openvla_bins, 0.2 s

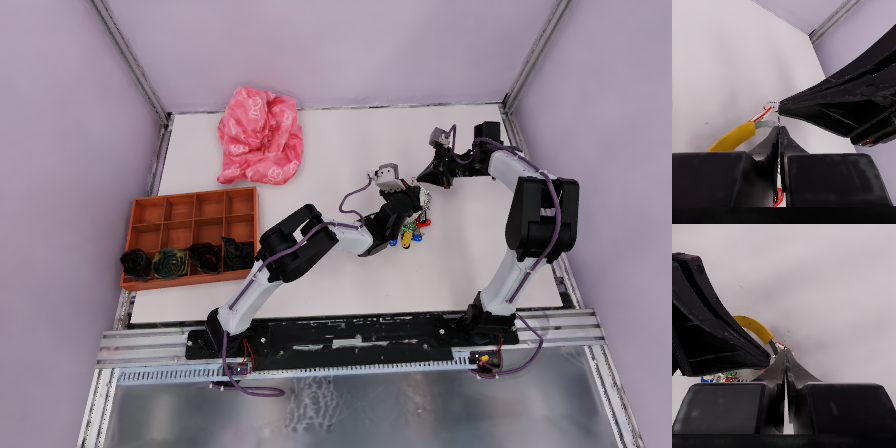R 232 -128 1020, -87 -2 50, 29 -83 48, 2. L 219 -98 1022, 39 -74 54, 73 -11 -67, 2. Camera 947, 0 -47 -89

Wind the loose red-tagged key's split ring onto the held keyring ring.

127 128 128 128 128 127 0 128 128 128 128 128 128 0
